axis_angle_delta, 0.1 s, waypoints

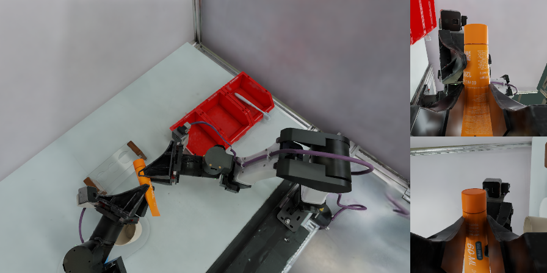R 370 -8 206, 76 64 15, 5 17 -98, 25. L 338 17 207, 33 -94 11, 7 14 99, 29. Camera 153 -18 764, 29 -28 -91, -72 -70 -1

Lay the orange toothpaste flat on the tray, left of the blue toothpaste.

right position: -0.1 0.1 -0.1; rotation: 0.18 -0.24 0.95 0.5; gripper: 0.0
left position: 0.3 -0.2 0.2; rotation: -0.11 -0.38 0.92 1.0; gripper: 0.0
